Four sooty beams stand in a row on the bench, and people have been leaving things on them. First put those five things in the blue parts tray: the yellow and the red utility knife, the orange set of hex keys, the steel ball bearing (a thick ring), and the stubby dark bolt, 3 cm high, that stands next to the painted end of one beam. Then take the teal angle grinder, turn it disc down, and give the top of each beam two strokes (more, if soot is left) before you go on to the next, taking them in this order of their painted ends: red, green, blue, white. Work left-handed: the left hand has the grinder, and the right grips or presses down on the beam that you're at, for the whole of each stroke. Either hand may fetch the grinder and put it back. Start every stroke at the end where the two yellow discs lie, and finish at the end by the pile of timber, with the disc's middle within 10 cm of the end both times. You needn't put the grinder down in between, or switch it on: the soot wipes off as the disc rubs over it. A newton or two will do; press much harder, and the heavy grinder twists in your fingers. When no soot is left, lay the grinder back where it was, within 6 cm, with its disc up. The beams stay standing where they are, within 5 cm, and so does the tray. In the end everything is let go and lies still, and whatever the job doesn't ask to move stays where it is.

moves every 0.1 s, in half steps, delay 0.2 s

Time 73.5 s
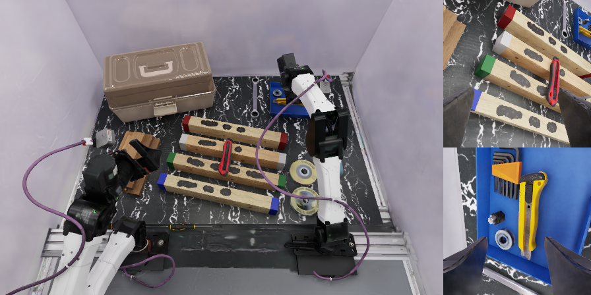C560 R573711436551573545504550413063 L444673344515536592585448506091

R431478450487458500500
R432474444485458499500
R441468449488462501500
R432462444488460501500
R430466436485456499500
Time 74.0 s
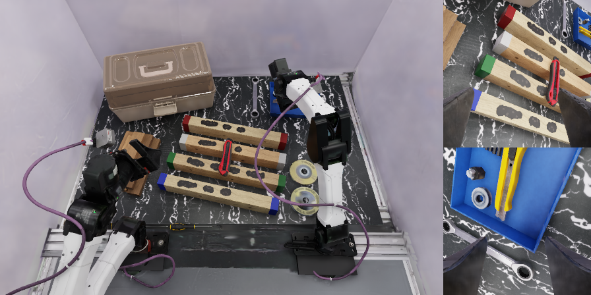C560 R561711426542578547524541412064 L444673344515536592585448506091

R440472442485462499500
R438476433483460498500
R435478425480458499500
R447480429480462499500
R440478425480458499500
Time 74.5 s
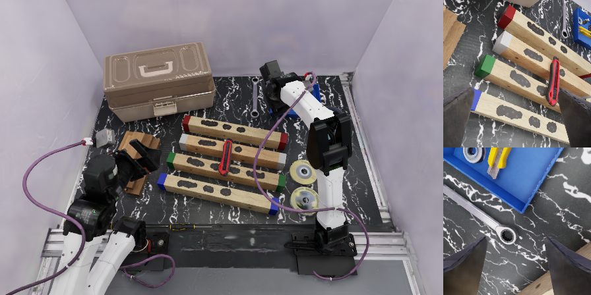C560 R550708418532581549542534416064 L444673344515536592585448506091

R439478423479456498500
R448480427481462497500
R442480422479460498500
R440480416479458498500
R451482425480462499500
